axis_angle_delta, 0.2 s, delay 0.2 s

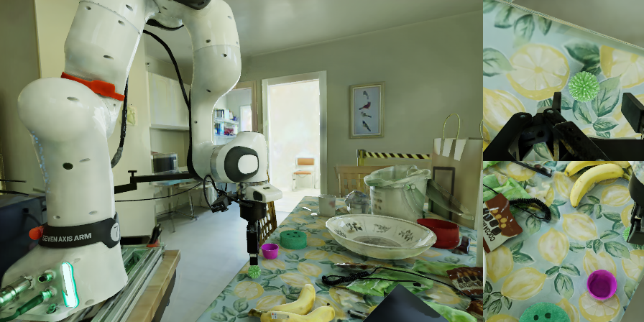R 348 177 60, 1 0 -100, 18 98 0, 63. Camera 278 -486 375, 6 100 -7, 100 -6 -3

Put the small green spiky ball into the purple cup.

position: -0.5 -0.5 -2.4; rotation: 0.14 0.18 0.97 1.4; gripper: 6.3
